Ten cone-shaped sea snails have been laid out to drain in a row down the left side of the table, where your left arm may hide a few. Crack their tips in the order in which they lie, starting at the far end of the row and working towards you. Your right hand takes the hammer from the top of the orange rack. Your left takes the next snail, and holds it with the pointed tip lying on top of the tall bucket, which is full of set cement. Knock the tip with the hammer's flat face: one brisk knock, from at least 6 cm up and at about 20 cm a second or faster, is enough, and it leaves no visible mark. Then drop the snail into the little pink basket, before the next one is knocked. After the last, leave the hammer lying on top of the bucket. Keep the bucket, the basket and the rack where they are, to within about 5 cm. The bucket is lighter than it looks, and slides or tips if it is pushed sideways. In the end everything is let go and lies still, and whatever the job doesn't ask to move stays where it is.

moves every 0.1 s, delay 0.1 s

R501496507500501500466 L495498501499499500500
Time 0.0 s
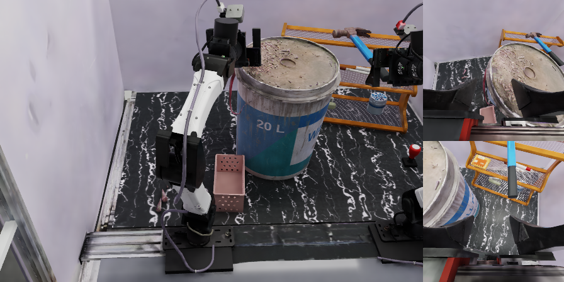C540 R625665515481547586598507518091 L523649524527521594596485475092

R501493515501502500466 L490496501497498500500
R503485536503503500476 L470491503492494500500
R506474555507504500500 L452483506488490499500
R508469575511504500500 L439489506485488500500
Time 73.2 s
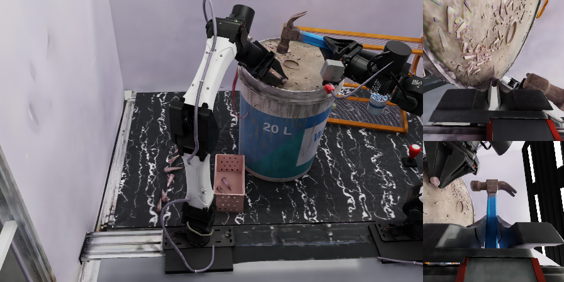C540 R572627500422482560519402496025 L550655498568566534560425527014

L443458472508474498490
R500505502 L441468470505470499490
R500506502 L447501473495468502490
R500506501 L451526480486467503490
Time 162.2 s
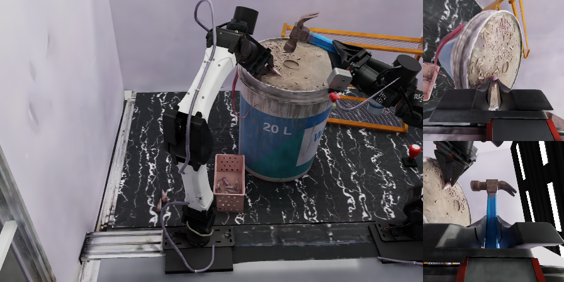C540 R575629495425473560526404489025 L542654514539557572559425528014

R498537504493502482490 L503507503
R496580506486503462490 L503507504
R496571506487502466490 L503507504
R498547505492502477490 L503507504
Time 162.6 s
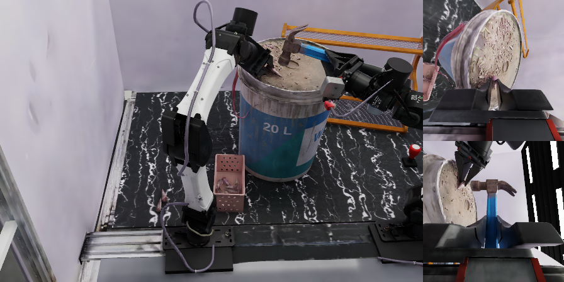C540 R572639495422488561511401495025 L542654514539557572559424528014

R506477509500502505490 L503507504
R511433515503501521490 L503507504
R510434513503501521490 L495496499501499500490
R511441509503501519490 L487486494503498500490
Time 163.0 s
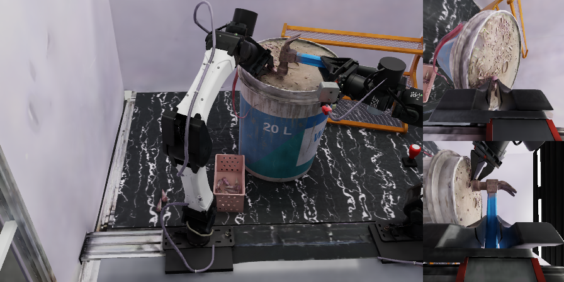C540 R572639498422492562508400497025 L543654514540556573558423527014

R510459499503499515490 L472469482507496501490
R507473498502499510490 L458452469511495502490
R507478498501499508490 L451450455512497507490
R508478499502500508490 L451456446511500510490
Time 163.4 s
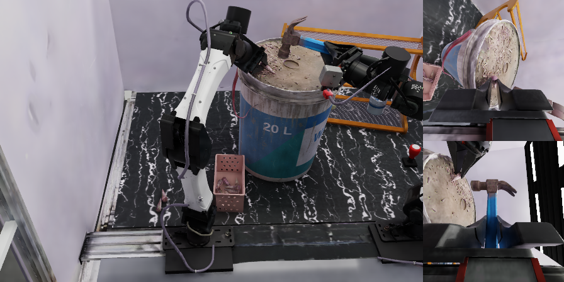C540 R573632499423485562516401496025 L536649512536554576558423527014

R508478499502500508490 L458490444504504517490
R507480499502500507490 L464522447497506523490
R506485499502500505490 L473554454490510528490
R503492499 L476575460487512531490
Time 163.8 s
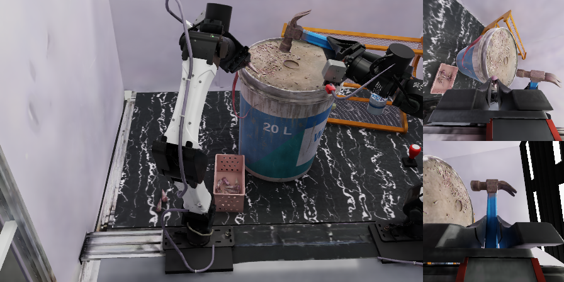C540 R574627499424480562522402495025 L523643497531551580567429520014

L480589468486514532490
R500503500 L482591474488516531490
R500504500 L486590481490517529490
R500504500 L490587487493518527490
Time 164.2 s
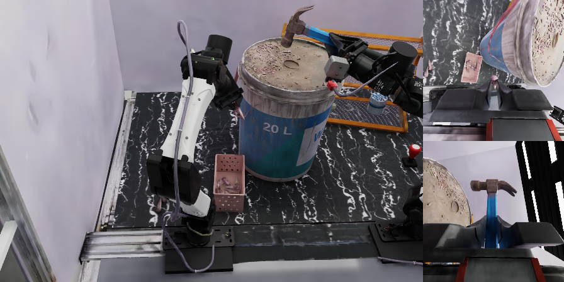C540 R574625499425478562524403494025 L517672486523572565586454521014

R500504500 L494583495497517524490
R500504501 L495582500499516521490
R499505501 L496571505502512515490
R498506501 L497560509505509511490
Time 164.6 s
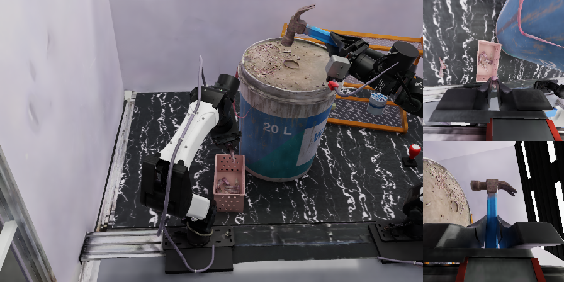C540 R575625499425477562524403494025 L515704480515585551597478509014

R498505501 L500539512507506506490
R498505501 L502524513508504503490
R498505501 L503507513508503501490
R498505501 L502498510507502501490
